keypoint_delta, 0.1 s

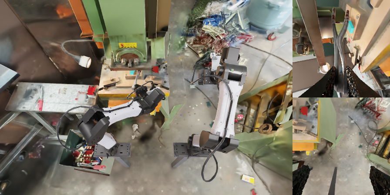R 297 663 466, 3 86 52, 100 -2 -1, 94. L -68 804 508, -39 32 87, 9 95 -31, 20. Camera 984, -2 88 48, 100 2 0

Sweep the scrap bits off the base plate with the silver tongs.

R500500500 L494496492510490508511528496
